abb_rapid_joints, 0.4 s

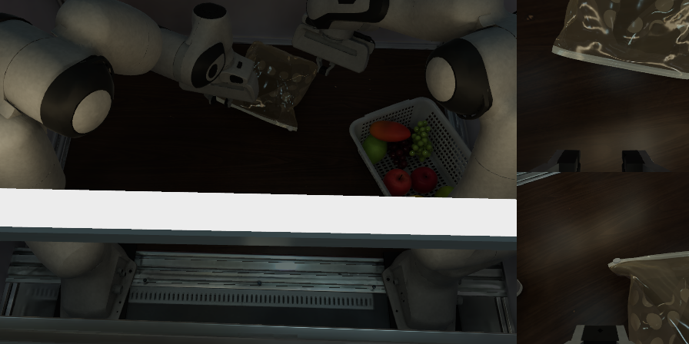R joints 15 20 7 -112 15 114 -95, 494 -152 190, -36 16 -92, 44 90 -2, 0. L joints -45 9 11 -135 -10 139 31, 404 117 160, -11 -3 -99, -22 -97 5, 27. Camera -298 19 1150, 45 -1 -89, 3 -100 2
T_ROB_R: MoveAbsJ [15.4,20.1,6.9,-111.9,15.5,114.5,-94.7], vmax, fine, tool0;
T_ROB_R: g_MoveTo 0.0;
T_ROB_L: MoveAbsJ [-44.9,8.7,10.6,-134.9,-9.9,138.8,31.2], vmax, fine, tool0;
T_ROB_L: g_MoveTo 27.0;

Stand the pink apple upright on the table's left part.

T_ROB_R: MoveAbsJ [9.8,-1.4,2.8,-139.2,16.6,117.1,-105.8], vmax, fine, tool0;
T_ROB_L: MoveAbsJ [-36.3,-3.8,18.9,-138.3,-9.9,118.8,39.8], vmax, fine, tool0;
T_ROB_L: g_MoveTo 27.4;
